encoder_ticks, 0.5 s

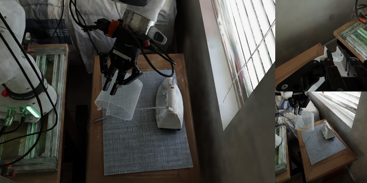R joints -3 -15 12 -148 -32 95 -30, 279 -104 367, -45 -63 -63, -81 59 -3, 21. Camera 331 -498 1036, 3 49 -87, 100 -7 0
2013,1874,2185,360,1678,3126,1708,21

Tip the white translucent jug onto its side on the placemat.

2125,2350,2268,767,1736,2769,1948,0
